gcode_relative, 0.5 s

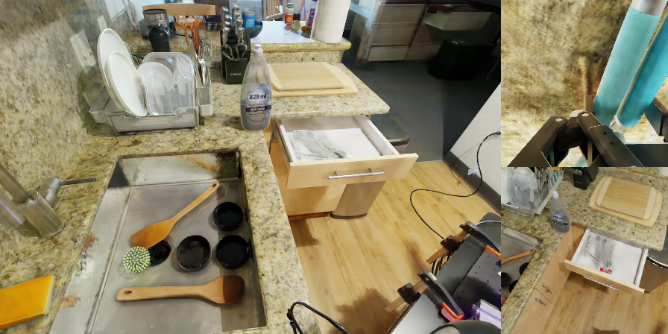R 150 632 30, 11 46 -88, -89 44 12, 54. Camera 263 614 504, 58 -44 -68, -59 -80 2

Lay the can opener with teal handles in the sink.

G91 G1 X-2.3 Y0.8 Z-1.0 A0.0 B0.0 C0.0 S14.4
